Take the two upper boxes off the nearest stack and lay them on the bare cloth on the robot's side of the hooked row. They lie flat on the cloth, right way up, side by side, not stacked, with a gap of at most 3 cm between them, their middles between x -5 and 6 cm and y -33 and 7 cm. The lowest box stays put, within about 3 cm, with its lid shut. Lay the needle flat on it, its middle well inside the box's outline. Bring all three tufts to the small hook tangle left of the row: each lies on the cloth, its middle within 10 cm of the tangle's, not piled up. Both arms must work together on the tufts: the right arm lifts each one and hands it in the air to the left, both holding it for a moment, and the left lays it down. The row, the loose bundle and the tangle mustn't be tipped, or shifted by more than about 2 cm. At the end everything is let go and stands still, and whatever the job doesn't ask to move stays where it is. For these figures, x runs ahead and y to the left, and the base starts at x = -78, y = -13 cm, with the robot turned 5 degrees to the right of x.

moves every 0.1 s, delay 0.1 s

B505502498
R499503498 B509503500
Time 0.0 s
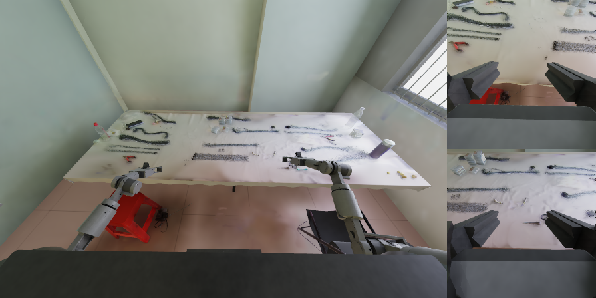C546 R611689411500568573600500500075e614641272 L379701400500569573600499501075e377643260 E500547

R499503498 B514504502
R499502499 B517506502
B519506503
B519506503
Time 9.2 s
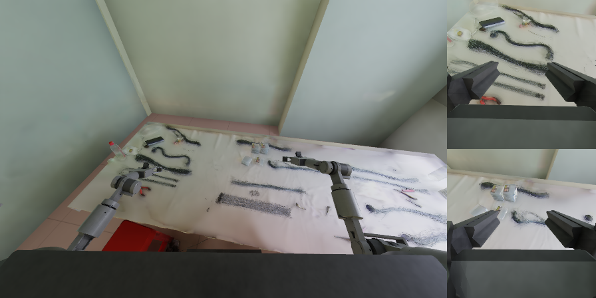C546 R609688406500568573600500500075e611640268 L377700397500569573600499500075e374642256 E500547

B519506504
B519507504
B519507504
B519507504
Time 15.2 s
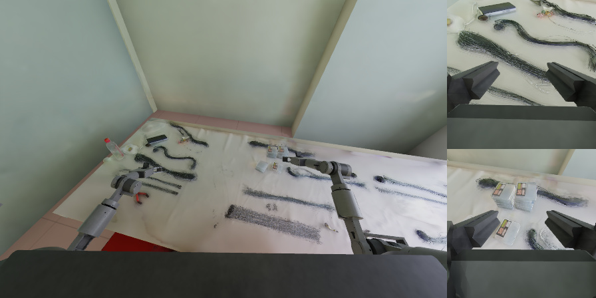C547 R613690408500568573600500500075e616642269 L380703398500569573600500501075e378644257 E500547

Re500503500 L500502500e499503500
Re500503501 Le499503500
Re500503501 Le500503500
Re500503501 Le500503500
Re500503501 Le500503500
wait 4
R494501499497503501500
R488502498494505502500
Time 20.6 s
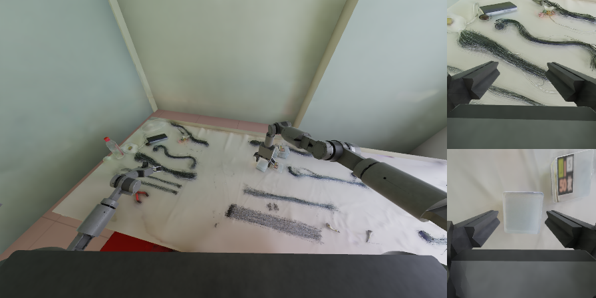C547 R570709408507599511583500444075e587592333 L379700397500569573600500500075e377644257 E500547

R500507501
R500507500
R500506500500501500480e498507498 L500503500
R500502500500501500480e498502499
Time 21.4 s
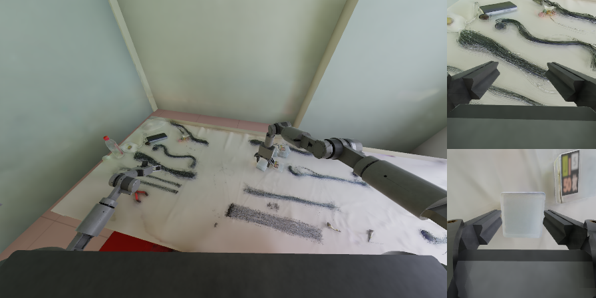C546 R566709408507599512582501443067e583591333 L375698397500569573600500500075e373644257 E500547

hold
hold
hold
hold
R500491500
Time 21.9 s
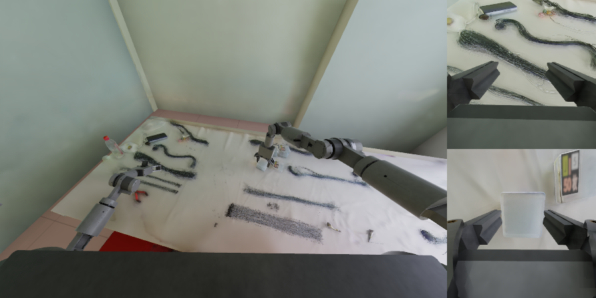C546 R566709408507599512582501443067e583591333 L375698397500569573600500500075e373644257 E500547

R500482500
R497476486500494500490e496560459 L500498500
R493474472500489500490e493590441 Le499506500
R491486441498482500490e495591428 L500507500
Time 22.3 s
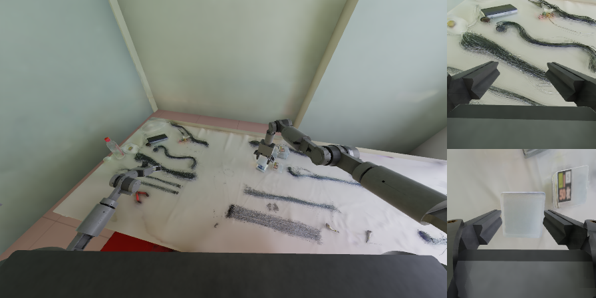C546 R570704410507599514585502447067e587599327 L379699398500568573600500500075e377643258 E500547

R486493429499476500490e498574428 L501504500
R483501428499476500490e503556435
R484505435499478500490
R485502442500477501490
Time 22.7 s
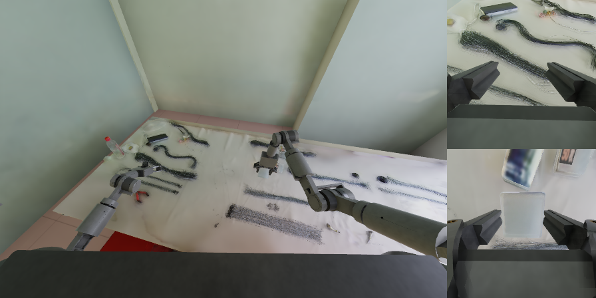C547 R565701384504599513597500474067e585626303 L379700398500569573600500500075e377644258 E500547

R486502442499478500490
R485503441499478500490
R485502442500477500490
R486503441500478500490
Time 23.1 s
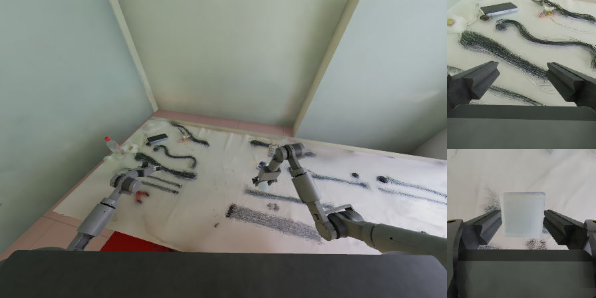C547 R557701358498599515599500514067e590638282 L379700398500569573600500500075e377644258 E500547

R485502441499478500490
R485502441499477500490e520511469
R485502442500477500490e522510471
R486502442500477500490
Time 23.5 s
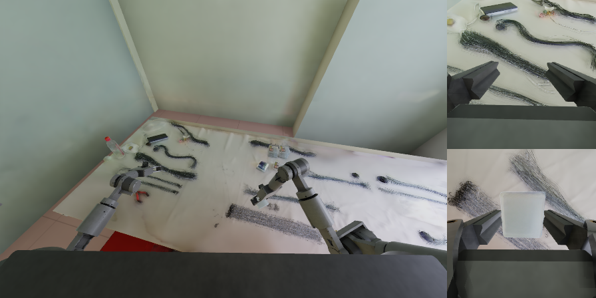C547 R550701333493599513588500547067e596643266 L379700398500569573600500500075e377644258 E500547

R485502441499477500490
R486502442499477500490
R486501442500477500490
R485501442500478500490
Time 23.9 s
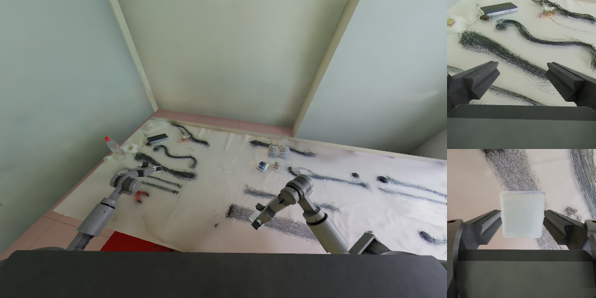C547 R543701308490599510566500575067e603645254 L379700398500569573600500500075e377644258 E500547

R485501442499477500490
R486504442499477500490
R486507442500478500490
R490522457500483500490
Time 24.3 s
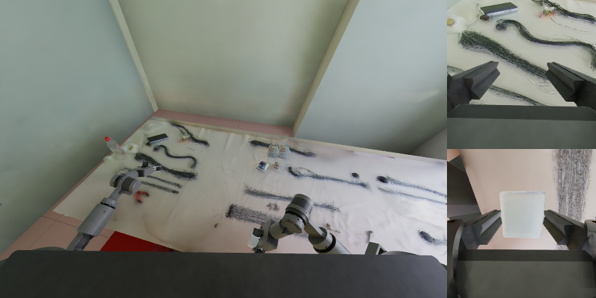C547 R537702283488599505537500593067e608645245 L379700398500569573600500500075e377644258 E500547

R493535471499489500490
R497532485499495500490
R500526495
R501518499
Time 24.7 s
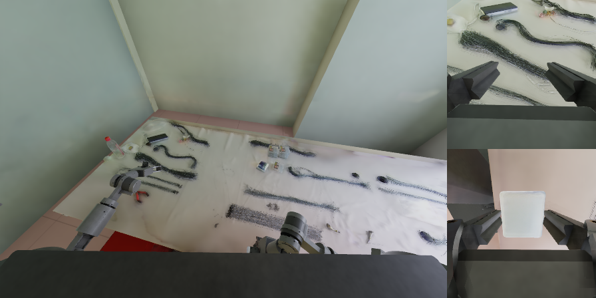C547 R534713272487599502524501597067e612645240 L379700398500569573600500500075e377644258 E500547

R500511499
R499506499500499500514
R499502499500499500507
R500501499500500500506
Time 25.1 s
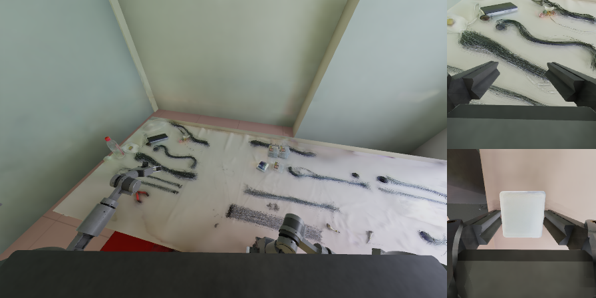C547 R535718273487599503523501597069e613645239 L379700398500569573600500500075e377644258 E500547

hold
hold
hold
R500492499
R500483500
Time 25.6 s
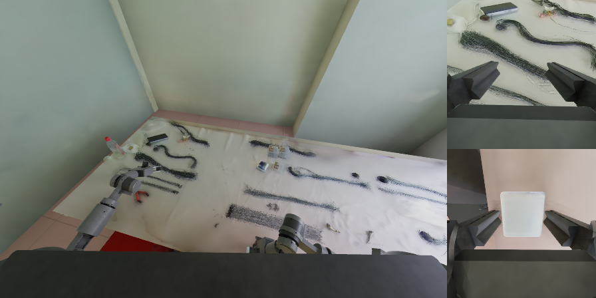C547 R535717273487599503523500597072e613645240 L379700398500569573600500500075e377644258 E500547

R501470508500503500500
R503461515500506500500
R508474534500514500500
R512488551500521500500
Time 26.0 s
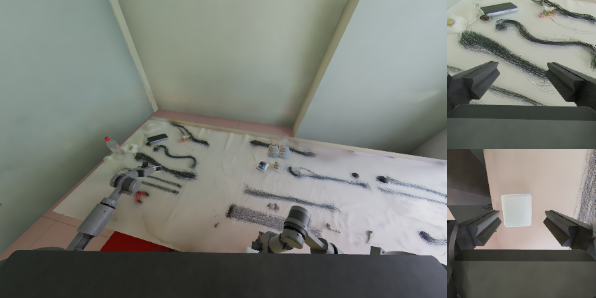C547 R536706275488599503527500596072e610645241 L379700398500569573600500500075e377644258 E500547

R513495556501522500500
R513499556501522500500
R514501556500522500500
R514500556500522501500
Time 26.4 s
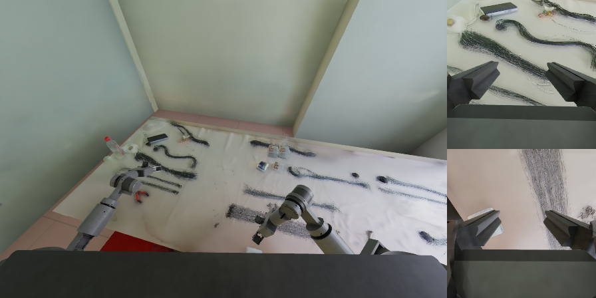C547 R543703301490599508561500580072e605645251 L379700398500569573600500500075e377644258 E500547

R514500556500522501500
R514500556500523500500
R513500557500523500500
R513500557500522500500
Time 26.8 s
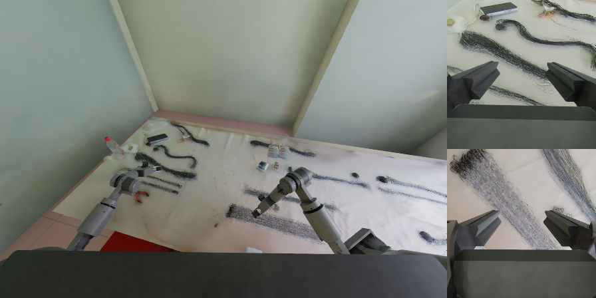C547 R550703326492599510585501553072e600644262 L379700398500569573600500500075e377644258 E500547

R514499557501522500500
R513499557501522500500
R513500556500522500500e490488541
R513499556500522500500e491485542
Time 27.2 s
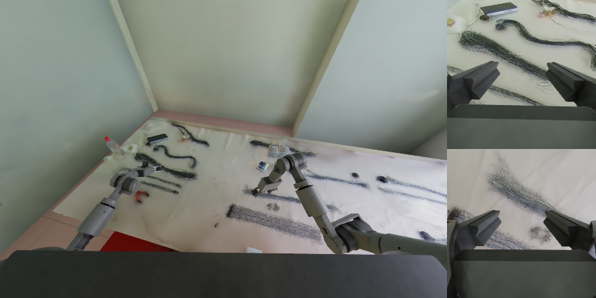C547 R556703350497599512598501521072e594640277 L379700398500569573600500500075e377644258 E500547

R514499558500522500500
R513499557500522500500
R514498557501522500500
R514498557501522500500
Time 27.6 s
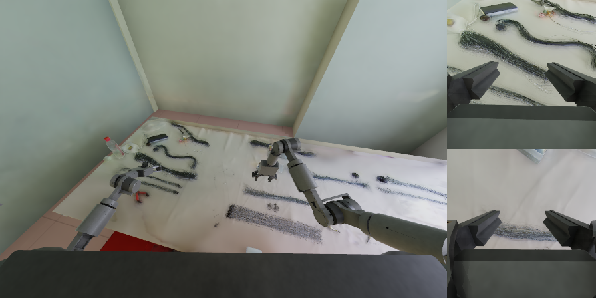C547 R562704374501599513599501486072e589631296 L379700398500569573600500500075e377644258 E500547

R513499557500522500500
R513500558500522500500
R512505552501519500500
R511509545501516500500
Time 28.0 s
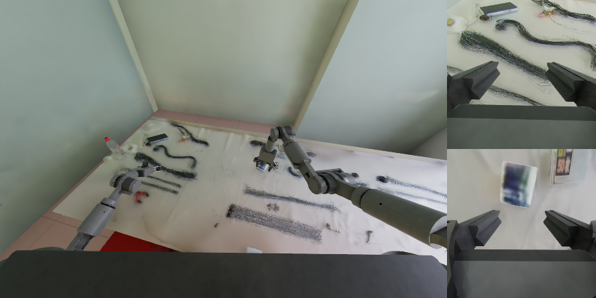C547 R568705398505599512589501453072e586614317 L379700398500569573600500500075e377644258 E500547

R506512526500509500500
R502510512
R501507504
R500501502
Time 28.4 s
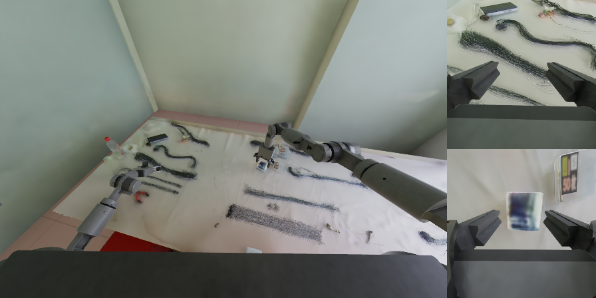C547 R570710408507599512583501444072e587594332 L379700398500569573600500500075e377644258 E500547

hold
hold
Re500505498
Re501505497
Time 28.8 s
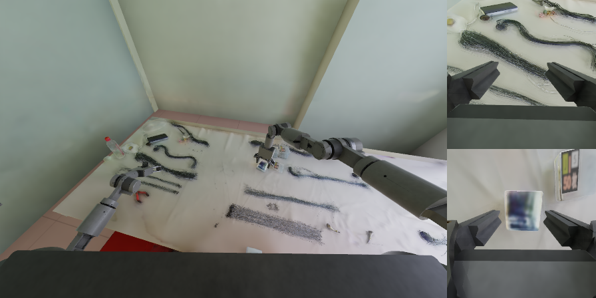C547 R570710408507599512583501444072e587592333 L379700398500569573600500500075e377644258 E500547

hold
hold
hold
hold
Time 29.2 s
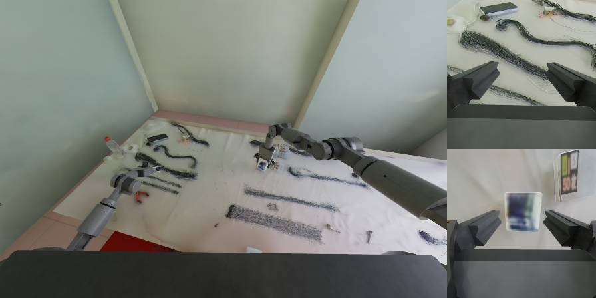C547 R571710408507599511582501443072e587592333 L379700398500569573600500500075e377644258 E500547

hold
hold
Re502504498
Re502504498
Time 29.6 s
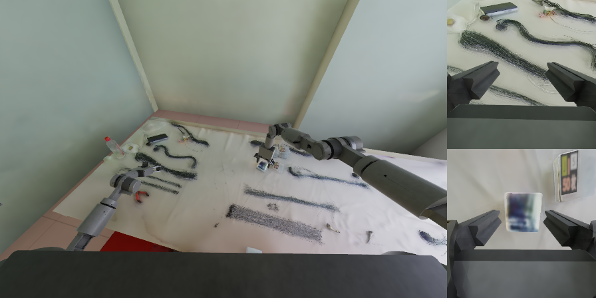C547 R571710408507599511582501443072e587592333 L379700398500569573600500500075e377644258 E500547

Re502505498
R501504501
R501507502
R501508502e499511499 Le498510501
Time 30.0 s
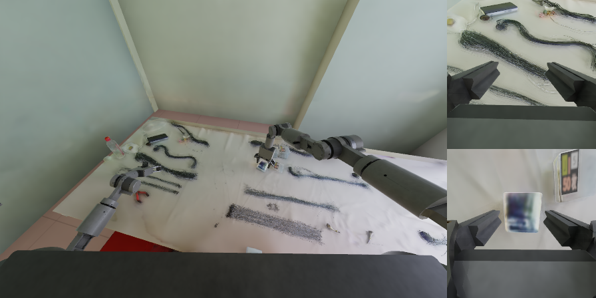C547 R571711408507599511582501443072e586592333 L379700398500569573600500500075e377644258 E500547

R501510501 L500503500
R500508500
R500508500 L500498500
R500505501499501499483 L500498500
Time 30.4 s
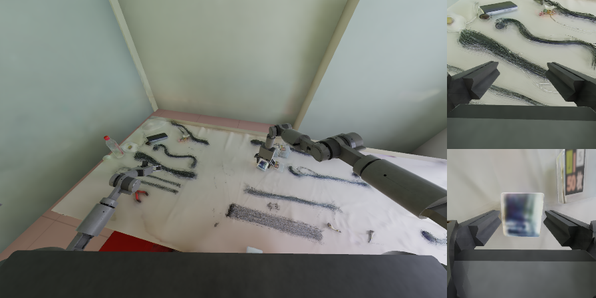C546 R567712408507599512582501443072e582593332 L375698397500569573600500500075e373644257 E500547

R500502501499501499483
R499502501499500499487
R500502501499500500489
R500501501498500500489
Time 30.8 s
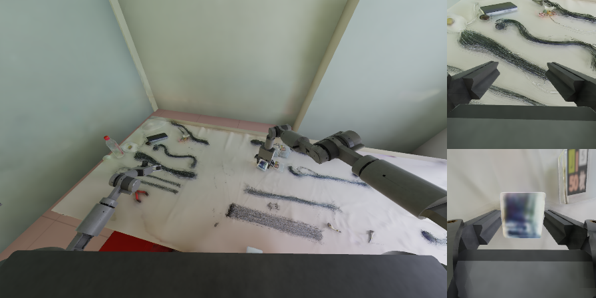C546 R567712408507599513582502443067e581594332 L375698397500569573600500500075e373644257 E500547

R500501500498500499489
hold
hold
hold
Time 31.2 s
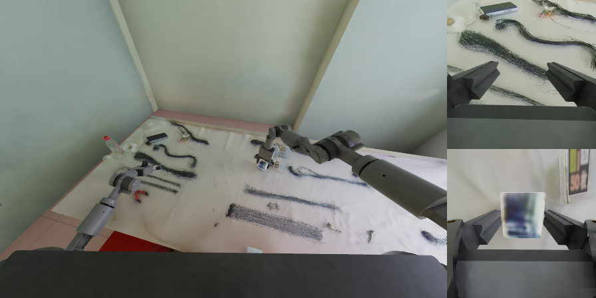C546 R567712408507599513582502443067e581594332 L375698397500569573600500500075e373644257 E500547

hold
R500492500500500500490
R500482500
R501476486500495500490
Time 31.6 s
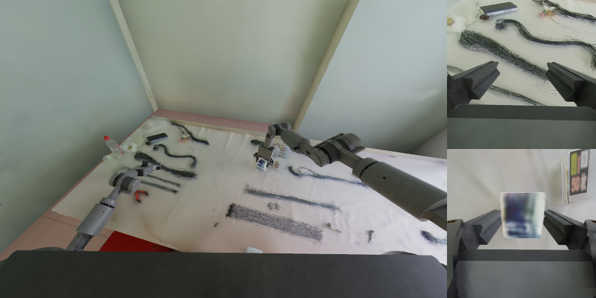C546 R565710409506599514583503444067e583597331 L375698397500569573600500500075e373644257 E500547

R500471472500490500490
R500487453499484499490
R497500443499479499490
R497505438499478499490
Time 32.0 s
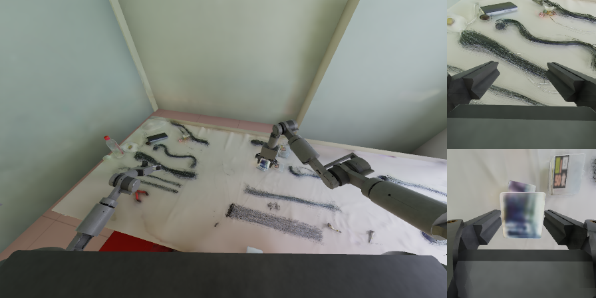C546 R565699399504599516590503457067e596615319 L375698397500569573600500500075e373644257 E500547

R497504439500478500490
R496504439500478500490e523530457
R496504439499477499490e520525459
R495504439499478500490
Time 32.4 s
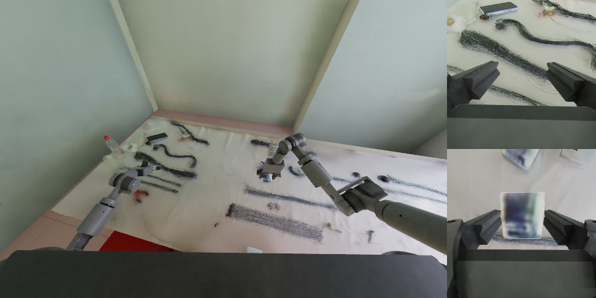C546 R562700370499599516600501495067e608631299 L376698397500569573600500500075e373644257 E500547

R495503439500478500490
R496503439500477499490
R496503439499477500490
R496502439499478500490
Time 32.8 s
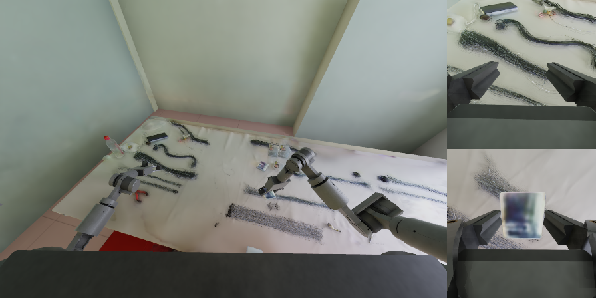C546 R559700347495599515597501526067e617637286 L376698397500569573600500500075e373644257 E500547

R495502439500478499490
R495502439500477500490
R495502440499477500490
R496503440499478499490e512504472
